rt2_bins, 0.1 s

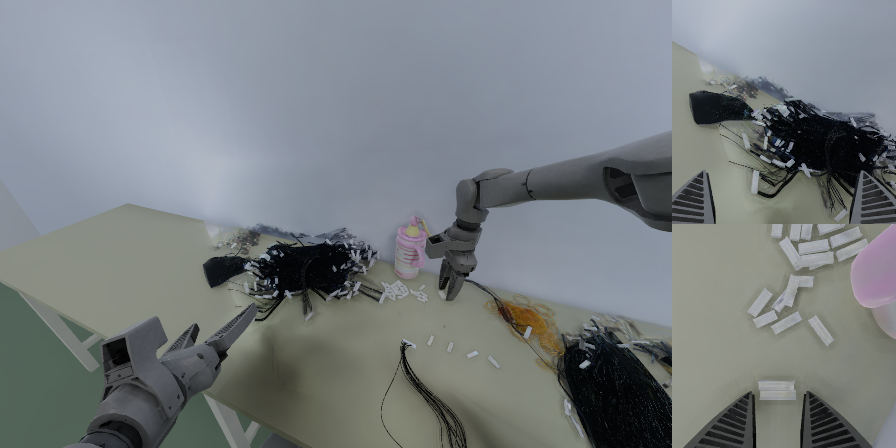R 446 -322 16, 0 0 -100, 100 8 0, 39. L 214 250 176, 93 -2 -36, 11 -94 33, 119. Base. Camera -118 25 589, 86 0 -50, 0 -100 0

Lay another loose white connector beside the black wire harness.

0 128 128 128 128 128 128 183 128 128 128 128 128 128 3 128 128 128
